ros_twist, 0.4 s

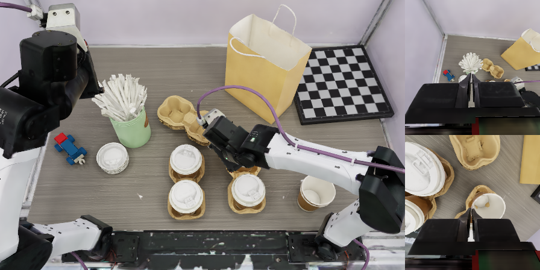R 221 -52 113, 49 18 -85, 57 -80 17, 4. L 260 250 434, 90 4 -44, 7 -100 5, 4. Camera -176 23 951, 49 0 -87, 0 -100 -1

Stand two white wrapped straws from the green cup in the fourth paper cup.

right_twist: {linear: {x: -0.001, y: 0.000, z: -0.012}, angular: {x: 0.00, y: 0.00, z: 0.00}}
right_gripper: {position: 0.001}
left_twist: {linear: {x: 0.000, y: 0.000, z: 0.000}, angular: {x: 0.00, y: 0.00, z: 0.00}}
left_gripper: {position: 0.003}
